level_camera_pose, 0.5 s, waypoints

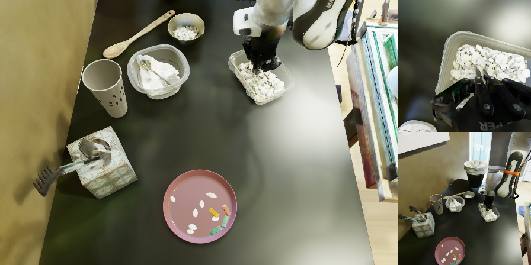R 171 768 596, 0 100 0, 66 0 -75, 9. Camera 817, 0 89 45, 100 0 0
R543692399500600500566500425009

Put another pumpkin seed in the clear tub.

R543691399501600500566500425000
